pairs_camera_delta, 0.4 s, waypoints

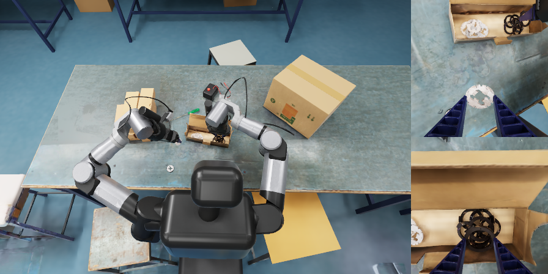R 79 -8 1202, 7 30 95, 98 17 -13, 37. L -142 21 1069, 44 23 87, 88 12 -47, 36. Camera 1112, -2 -49 -87

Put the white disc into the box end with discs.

R: position x=+0 y=+10 z=+17 rotation rx=+2.1 ry=+6.5 rz=-4.3 grip=+13 | L: position x=-20 y=-10 z=+12 rotation rx=-0.1 ry=-12.0 rz=+3.5 grip=-6
